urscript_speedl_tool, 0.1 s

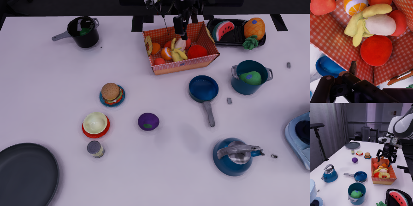R 129 574 585, 28 95 -14, 47 -1 88, 88. Camera 721, 0 89 45, 100 0 0

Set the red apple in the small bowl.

speedl(in_tool([-0.001, -0.001, 0.008, 0.00, 0.00, 0.00]), a=5)
rq_move(0)
